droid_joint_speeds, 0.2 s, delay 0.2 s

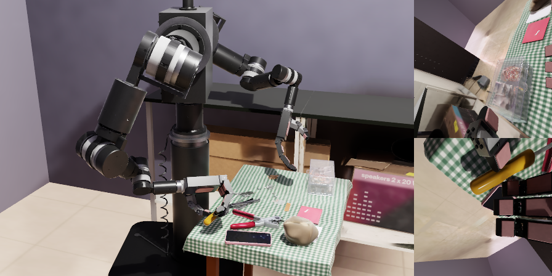R joints 67 -76 -139 -73 -140 52 103, 188 -292 66, 37 49 -79, 89 -42 15, 21, tips -22 92 160, -31 125 154, -40 130 117, -38 150 92. L joints 29 80 143 76 103 97 135, 569 200 193, 37 42 -83, -8 90 42, 117, tips -34 -91 164, 54 -218 212, 50 -245 187, 46 -261 153. Torso joints 11. Base. Camera 312 -1829 945, -10 93 -34, 99 10 0

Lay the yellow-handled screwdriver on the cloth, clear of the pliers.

[0.21, 0.23, -0.32, 0.12, -0.12, 0.03, 0.30, 0.83, 0.000, 0.000, 0.000, 0.000, 0.000, 0.000, 0.000, 0.000, 0.000, 0.000, 0.000, 0.000, 0.00, 0.00, 0.00, 0.00, 0.00, 0.00, 0.00, 0.04, 0.000, 0.000, 0.000, 0.000, 0.000, 0.000, 0.000, 0.000, 0.000, 0.000, 0.000, 0.000, 0.000, 0.000, 0.000, 0.00]
